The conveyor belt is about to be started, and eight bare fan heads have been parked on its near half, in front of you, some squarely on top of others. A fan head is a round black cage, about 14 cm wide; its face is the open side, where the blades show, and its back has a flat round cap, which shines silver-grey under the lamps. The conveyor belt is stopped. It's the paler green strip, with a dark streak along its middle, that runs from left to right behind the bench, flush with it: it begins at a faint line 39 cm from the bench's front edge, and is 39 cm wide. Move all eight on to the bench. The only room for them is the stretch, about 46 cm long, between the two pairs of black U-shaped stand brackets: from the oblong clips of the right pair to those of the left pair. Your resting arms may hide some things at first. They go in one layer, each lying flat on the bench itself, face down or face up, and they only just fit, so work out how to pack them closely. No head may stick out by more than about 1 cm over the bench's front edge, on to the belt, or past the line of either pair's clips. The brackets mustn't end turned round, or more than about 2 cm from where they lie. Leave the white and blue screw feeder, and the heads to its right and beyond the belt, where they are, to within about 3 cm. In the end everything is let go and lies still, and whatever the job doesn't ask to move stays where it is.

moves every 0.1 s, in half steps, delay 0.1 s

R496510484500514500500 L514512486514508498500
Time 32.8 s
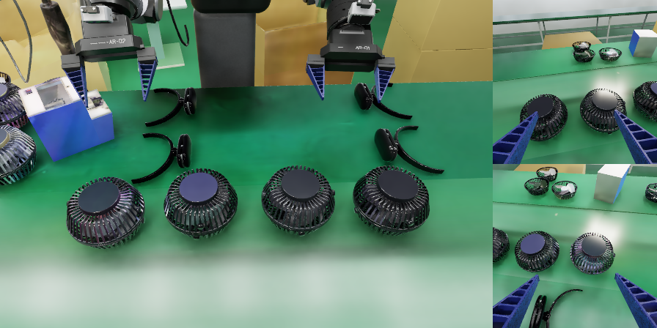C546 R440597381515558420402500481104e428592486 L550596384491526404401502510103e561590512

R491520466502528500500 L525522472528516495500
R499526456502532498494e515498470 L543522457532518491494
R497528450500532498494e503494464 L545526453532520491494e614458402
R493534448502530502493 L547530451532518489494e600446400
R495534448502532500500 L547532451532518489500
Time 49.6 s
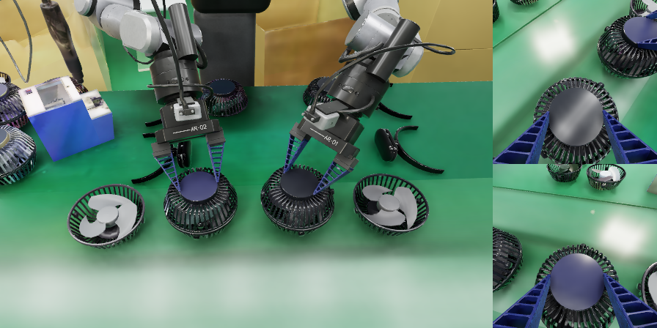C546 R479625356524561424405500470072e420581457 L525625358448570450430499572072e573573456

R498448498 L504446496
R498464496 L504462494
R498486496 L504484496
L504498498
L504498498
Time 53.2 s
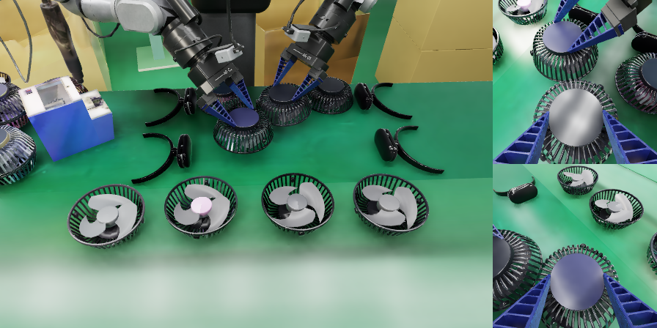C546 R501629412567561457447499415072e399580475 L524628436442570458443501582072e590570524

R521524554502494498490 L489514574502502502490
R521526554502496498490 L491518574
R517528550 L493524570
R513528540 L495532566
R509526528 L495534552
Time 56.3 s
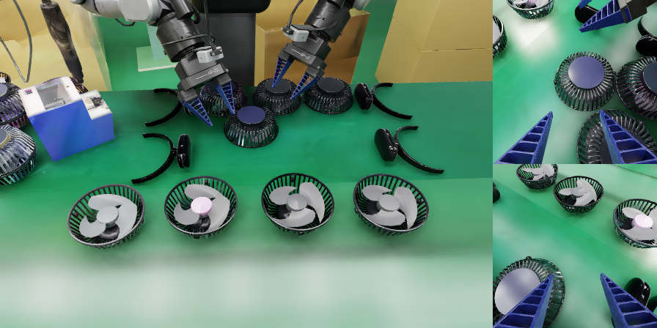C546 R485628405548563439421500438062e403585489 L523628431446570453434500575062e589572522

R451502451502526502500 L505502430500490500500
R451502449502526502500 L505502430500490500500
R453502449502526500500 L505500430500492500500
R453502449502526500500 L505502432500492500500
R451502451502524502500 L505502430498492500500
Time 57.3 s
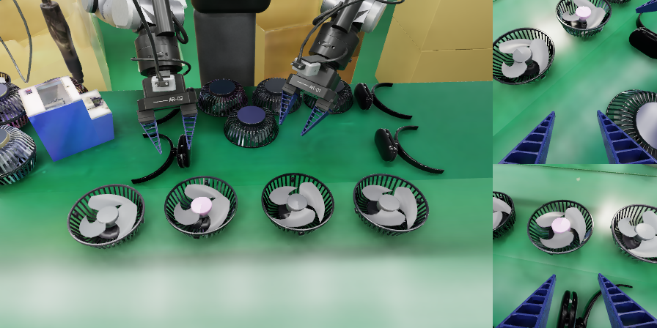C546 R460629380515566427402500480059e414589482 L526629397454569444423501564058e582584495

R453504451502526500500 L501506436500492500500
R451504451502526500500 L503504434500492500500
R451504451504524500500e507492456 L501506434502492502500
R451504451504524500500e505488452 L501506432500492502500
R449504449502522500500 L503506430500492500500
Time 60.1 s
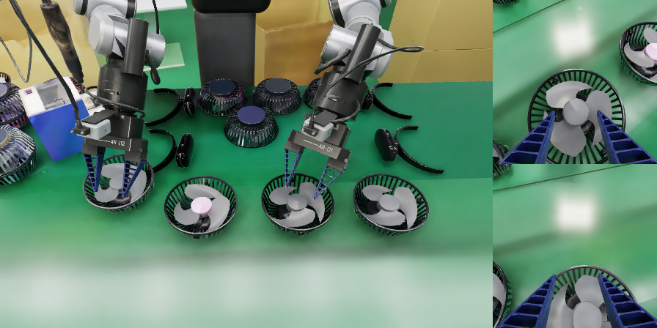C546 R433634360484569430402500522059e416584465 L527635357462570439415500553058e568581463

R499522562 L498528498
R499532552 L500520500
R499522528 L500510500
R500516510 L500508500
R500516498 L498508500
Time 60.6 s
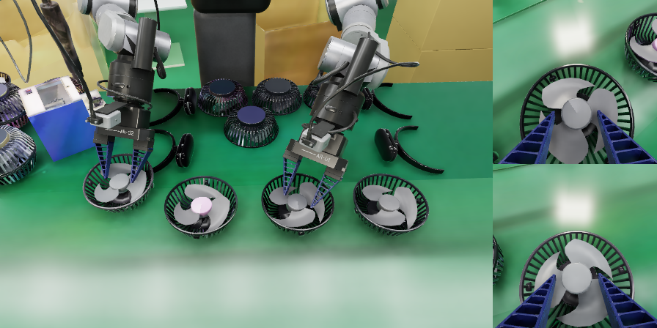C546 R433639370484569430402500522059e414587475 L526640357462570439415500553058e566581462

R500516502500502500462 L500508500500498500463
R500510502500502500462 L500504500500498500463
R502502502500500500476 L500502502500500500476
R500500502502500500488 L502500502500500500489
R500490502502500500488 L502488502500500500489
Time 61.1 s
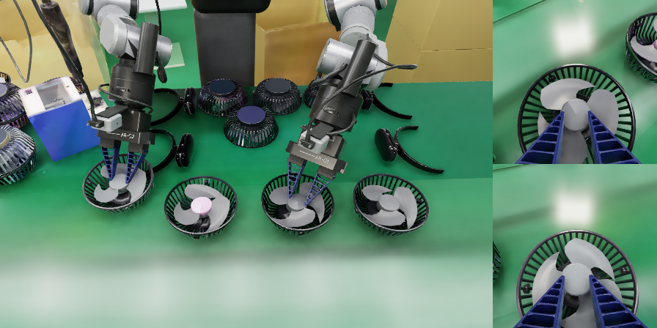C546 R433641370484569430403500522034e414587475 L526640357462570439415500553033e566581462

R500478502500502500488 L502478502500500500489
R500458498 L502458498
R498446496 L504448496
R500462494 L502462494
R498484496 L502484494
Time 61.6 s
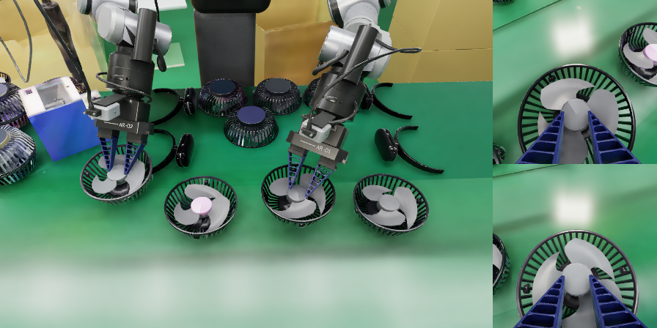C546 R433633370483569430403500523034e414587474 L526633357462570439415500553033e567581462

L502494498
L502496498
L502496498
L504496498
L504496498
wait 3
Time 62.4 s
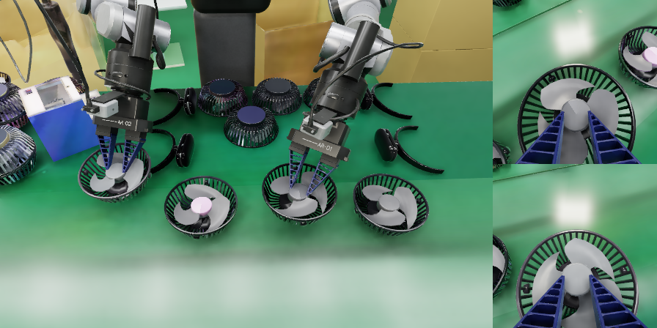C546 R433633370483569430403500523034e413587474 L526632357462570439415500553033e569581464

R516486506500492500490 L506500522
R532470513500484500490 L511500544500498500490
R548464519500480500490 L515502562
R554466523500480500490 L515498568500498502490
R562470525500480498490 L517498570
R562476525500480498490 L517500570500498500490
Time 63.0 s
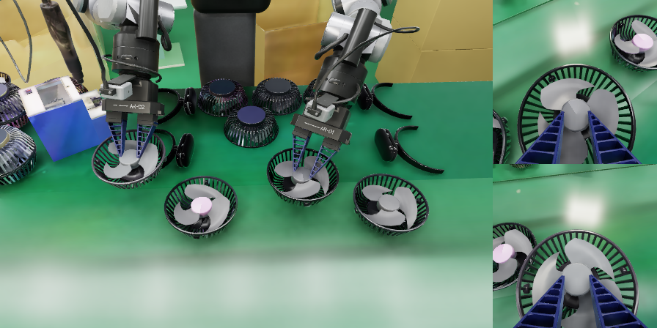C546 R444624375495569428400500507034e412586474 L530632371463569438414500551033e573584476

R564482525500480500490 L515498568
R566486525500480500490 L515498570500498500490
R570490525500480500490 L517498570
R572492525500482498490 L517500570500496500490
R572496525500482498490 L517500570
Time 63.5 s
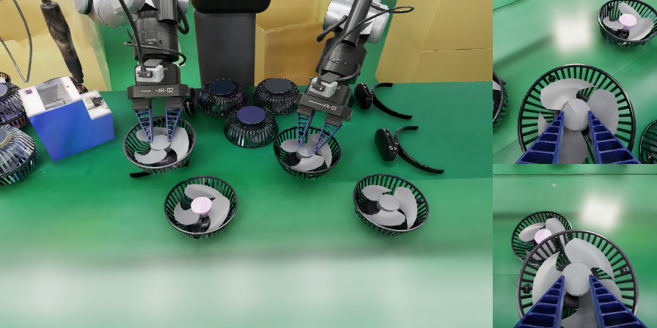C546 R460621381507570429400500490034e414587474 L534632389465570437413500549033e578585494

R570496525500482500490 L515500570
R570500525500484500490 L515498568
R570502525498486500490 L515498570500498500490
R568512527500486500490 L515500570
R567520529500486498490 L515504570
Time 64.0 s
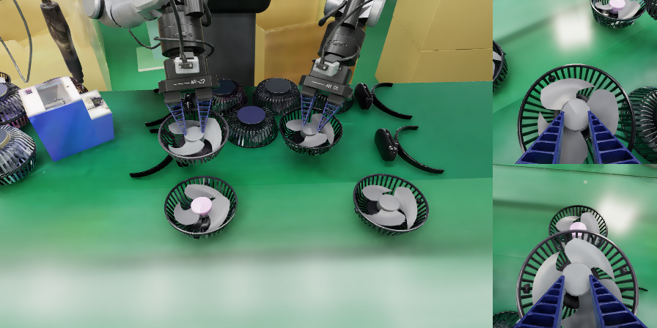C546 R477622387516570430403500477034e418588474 L538631406466570437412500548033e581582512

R556532525500488500490 L515506570
R546544527500490500490 L515510570500498500490
R530556523e498502508 L513520566
R516564520e492500510 L509526564
R504556514 L505530552
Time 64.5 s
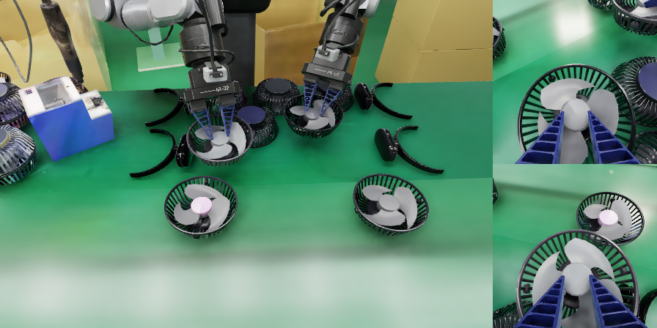C546 R487633392521569431404500471034e421589476 L542635423467569436412501547033e581575528

R500546512 L501530538
R500532508 L500526524
R500524506 L498522518
R502514502500500500519e494496492 L498514508502500500520
R502508502502500500519e492496488 L498510504502500500520
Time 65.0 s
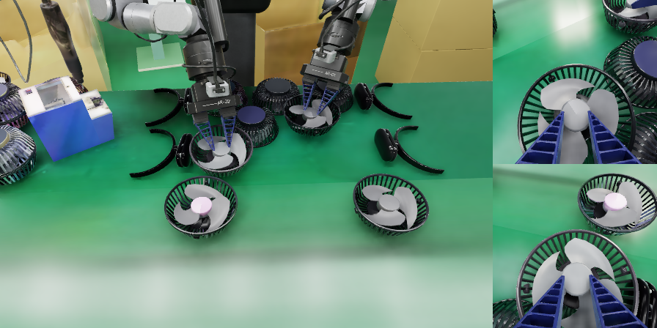C546 R487641394521569431404500471037e420590478 L542640428466569436412500547037e580572534

R502500500500500500514 L498504502500500500514
hold
R500486502 L498486502
R502470504 L498470502
R502450500 L500450500
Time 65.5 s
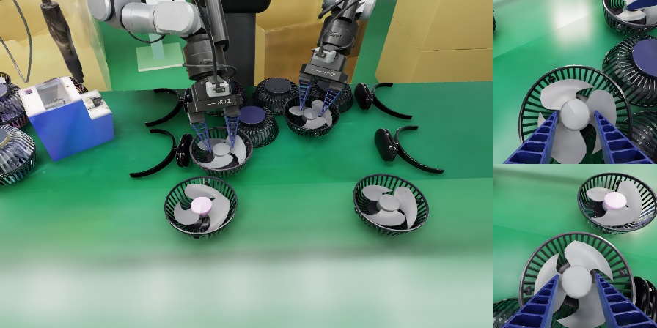C546 R487638395521570431404500471051e419589476 L542637428466569436412500547051e580572534

R500438498e494492474 L502440500
R502458496e494492480 L500460500
R504484498 L500486500
hold
hold
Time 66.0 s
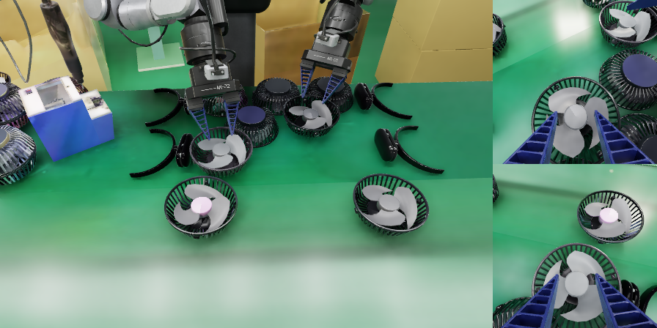C546 R487630394521569431404500471051e419588473 L542629428466569436412500547051e582571533

hold
R498502492 L510502480500496500500
R496502482502504500500 L519502458500494500500
R491498470500506500500 L527500440500492500500
R493498466500506500500 L529500435500492500500
R493500464500506500500 L529498431500492500500
R493498464500506500500 L529500433500492500500
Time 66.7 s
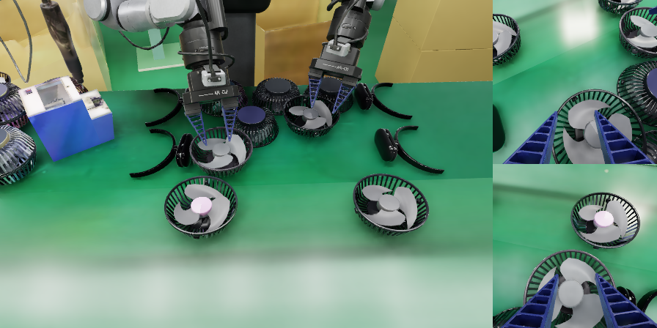C546 R485630388518570431403499474051e420587469 L548630415471570435409500541051e583576523

R493498464500506498505 L529500433498492500505
R493500462498506498505 L531502433498492500505
R493500464498508500505e503488470 L529500433500492502505
R493500464500508500500e503486468 L529500433500492502500
R491500464 L531500433500492500500
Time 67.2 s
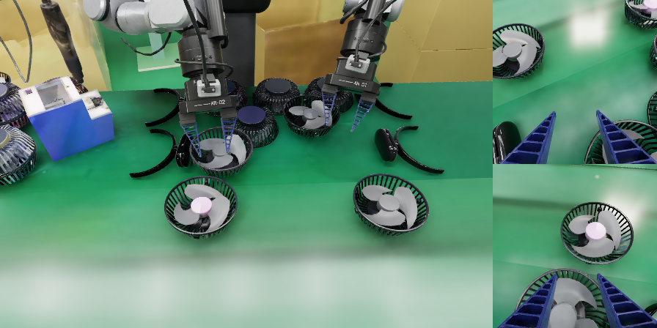C546 R484630379514570430402500480057e422585464 L555630399474569433406500535057e585580509

R489502462500506500500 L531502435500492500500
R489502462500506500500 L531502433500494500500
R493502464500506500500 L531502433500494500500
R493502464500506500500 L531502433500492498500
R493502464500506500500 L531502433500492500500
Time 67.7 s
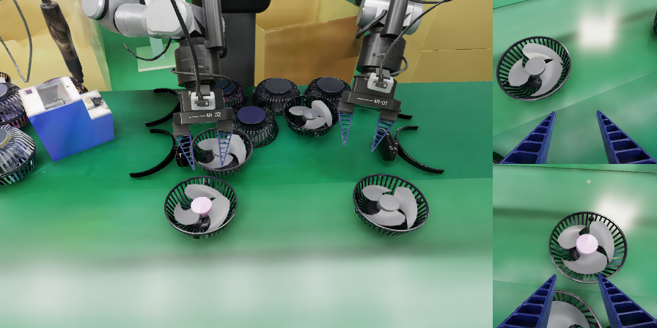C546 R481631370511570429401500485057e424583459 L563630382479570431404500529058e585581494

R491502464500506500500e503482472 L529504433500494500500
R493502464e501482470 L527506436500494500500
R491502466498504500500 L523504444
R492504474 L519506454500496500500
R496504480 L517506462
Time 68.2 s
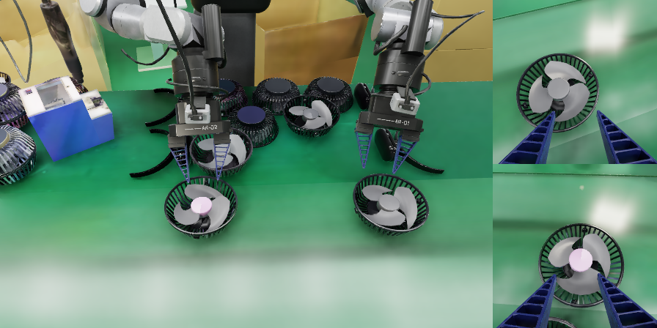C546 R479632362508570429401500489057e425580453 L570631368482570430403500524058e584580481

R500502484 L511506470
R500502486e500486482 L508504476500498500500
R500500488500502500500e498486482 L508504480
R496500490 L504504484
R498502492 L502504488
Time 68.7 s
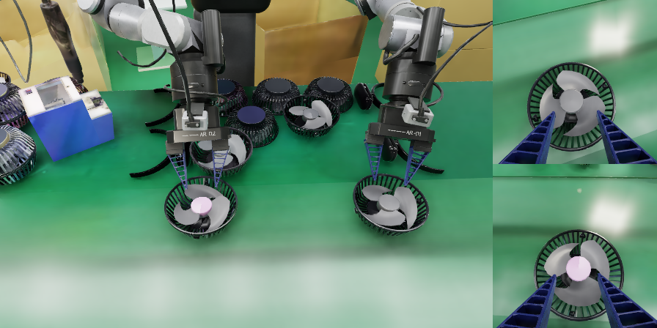C546 R478632359507569428400500490057e425578451 L573632362484570430403500523058e583578475

R498502494 L500504488
R500500494 L502504488500498500500
R500500492 L502502488
R500500492 L500502490
R500500496 L498502494
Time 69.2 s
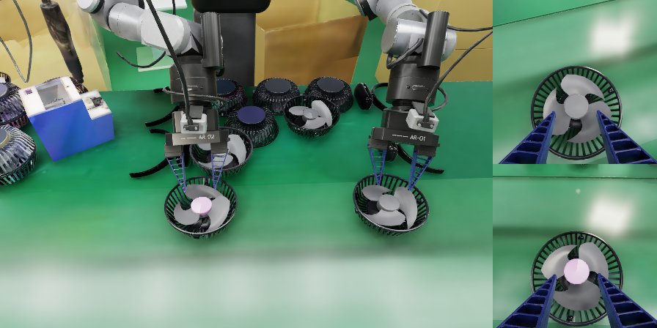C546 R478633358507570429400500490057e426577450 L574632359485570430402501522058e583578473

Re498492492 L496502498
Re498492492 L496502498
L496502498
L496502498
hold
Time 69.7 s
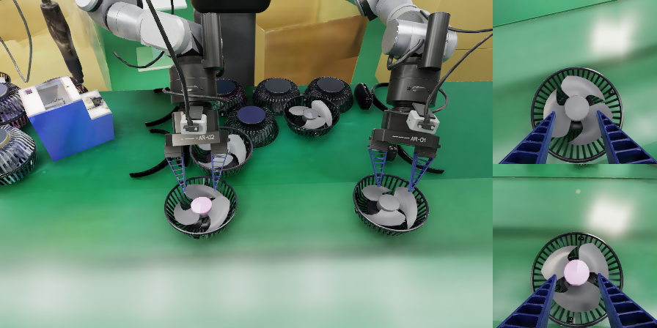C546 R478633358507570428400500490057e425577449 L574632359484570430402500522058e582578472

hold
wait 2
R502512490 L498512492
R502526482 L496526482
R500534488 L496534488
R500534494 L498534494
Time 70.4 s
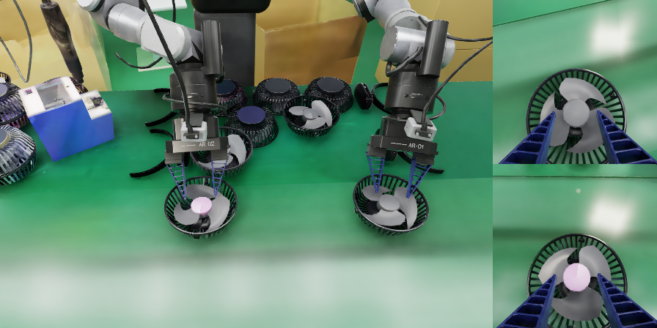C546 R478637355507569428400500490057e427577449 L573636356484569430403501522058e581578470

R500526500 L500526500
R502518502 L500518500
R502510502500502500464 L502508500500500502463
R502506502500502500464 L500504500500500502463
R502502502500500500476e494490490 L502500500500500500476
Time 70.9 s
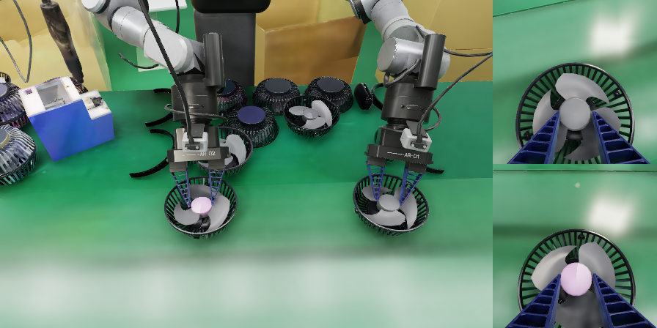C546 R478640355507569428400500491033e428577448 L573640356484569430403500522031e579578469

R500502502502500500488e490488488 L502498500500500500490
R500490504502498500488 L502486500500500500490
R500478502500500500488 L502474500500500500490
R498460498 L504456498
R498448496 L504448498
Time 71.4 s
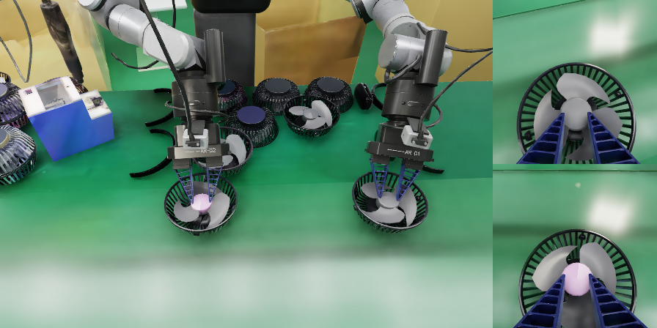C546 R478638356506570429400500491033e427575447 L572637357483570431403499522031e580578469

R502462496 L504464498
R502484496 L504486498
L506498502
L506498500
L506498500
L504498500
hold
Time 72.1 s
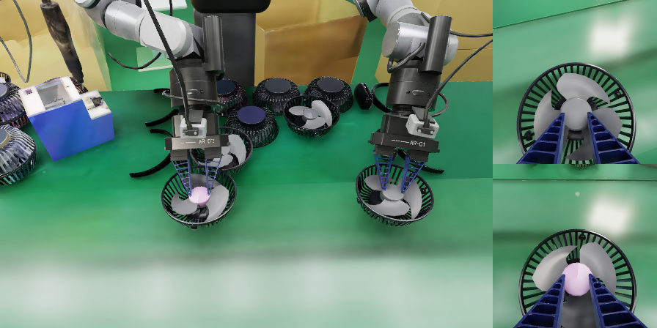C546 R478633355506569428400500491033e425574446 L573632356483570430403500523031e582577470

hold
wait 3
R506478504500490500490 L494498512
R512458508500480500490 L488496526
R530450515498476500490 L483494538
R544454523500474500490 L481492542
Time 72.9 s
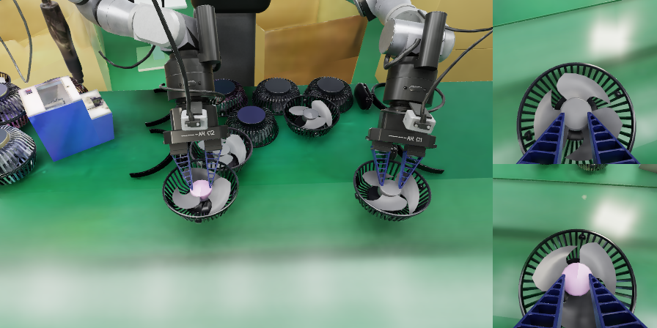C546 R481627357514570430402500480033e422572445 L571631361484570430402500522031e583578474

R559468533500472500490 L479492542
R557478535498472500490 L479492542
R563490541500472500490 L477492542
R561494539500474500490 L475492544
R565496539500474500490 L475494544
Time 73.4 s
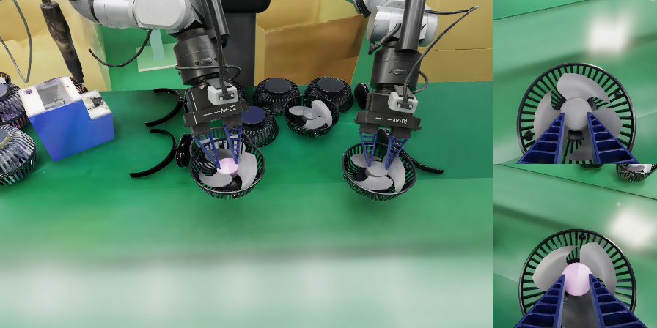C546 R495622366530570435410499457033e420571444 L567629372484570430402500522031e584581485

R567498541500474498490e518510506 L477494544
R567498541500476498490e520512506 L479498546
R565500541500478498490 L481500546
R565502541500478500490 L483506546
R565504543500478498490 L483508544
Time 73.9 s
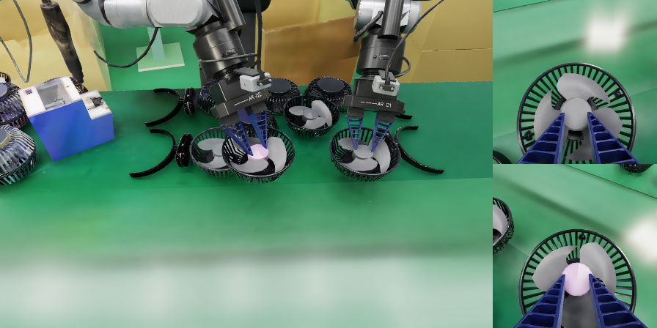C546 R511622376543570443421499439033e424572445 L562629384484570430403500522031e583583496

R561514545500480498490 L487512542
R555522547500482500490 L489516540
R547532549500486500490 L495526538
R537542547500488500490 L497530534
R525554546502492500490 L500530526
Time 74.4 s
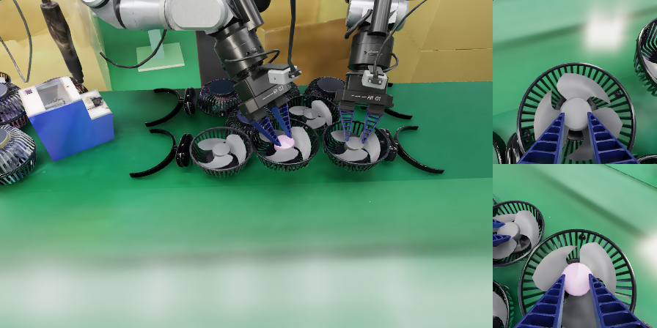C546 R524628388552569450430500428033e428575446 L562634393484570430402500522031e582583505

R517558542 L502528520
R507552534 L502526516
R505544528 L500524514
R502530516 L498518508
R502522514 L500514508
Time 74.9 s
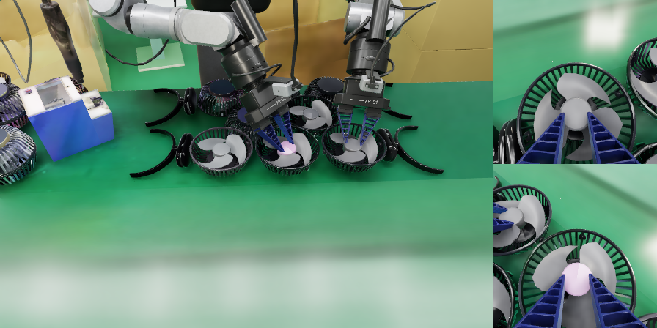C546 R525639395552570451432500427033e430579451 L563639397484569430403500522031e581583509

R502512508500498500519e498496496 L498510504500500500521
R504506504500498500519e498492490 L498508502500500500521
R502502502500498500514 L496504502500500500515
R498500500 L496504502
R498484500 L494488502
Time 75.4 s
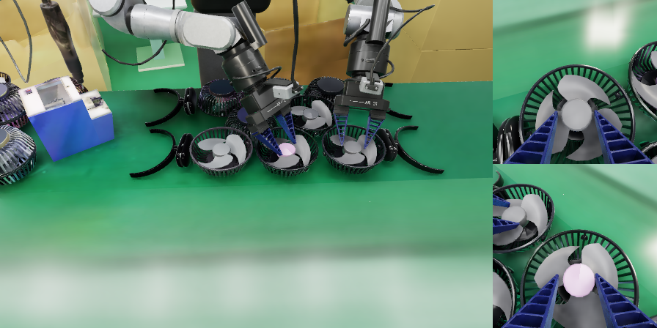C546 R525641396553570451432500426051e429578451 L563640397485569429402501522051e581583510

R500468500 L494470502
R500450500 L498448502
R496440504 L504440506
R490434510 L504436514
R484434514 L506436522
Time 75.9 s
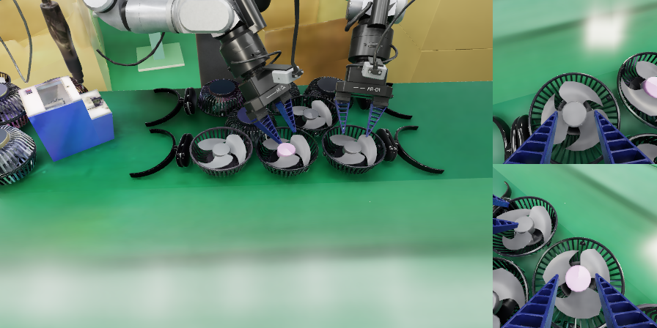C546 R524629397553570452432500426051e426576448 L563628399484569430402500522051e584581511

R482442518 L506442526
R482450518 L507450528
R490472512 L504474518
R498490502 L502492506
hold
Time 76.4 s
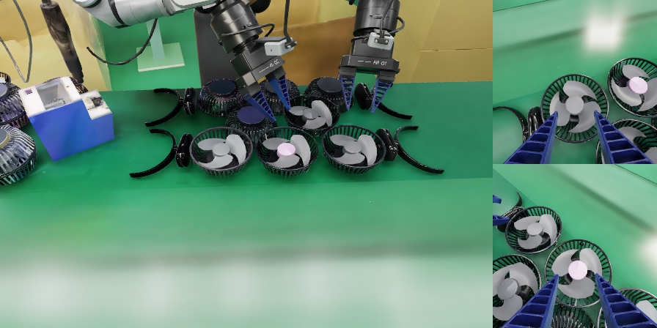C546 R521619400553570452433500426051e423574447 L564618403484569430403500522051e587577515

hold
hold
hold
hold
hold
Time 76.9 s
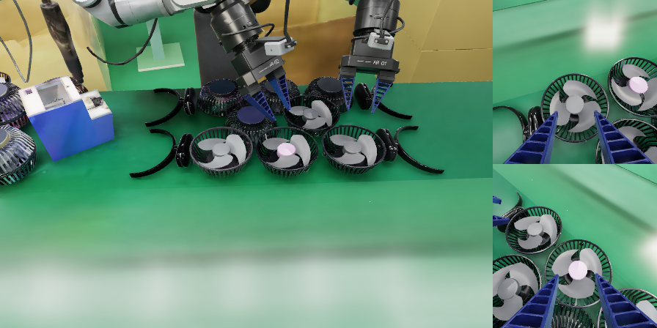C546 R521619400553570452432500426051e423574447 L564618404484569430403501522051e587577515

hold
hold
hold
hold
hold
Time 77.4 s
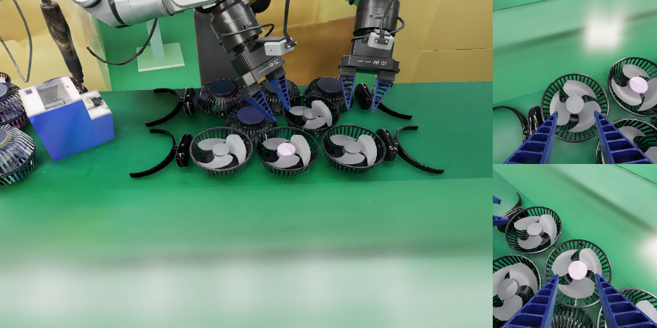C546 R521619400553570452432500426051e423574447 L564618404484569430403501522051e587577515

hold
hold
hold
hold
hold
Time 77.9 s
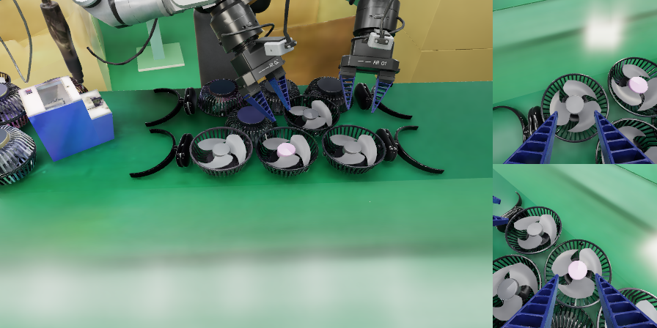C546 R521619400553570452432500426051e423574447 L564618404484569430403501522051e587577515

done
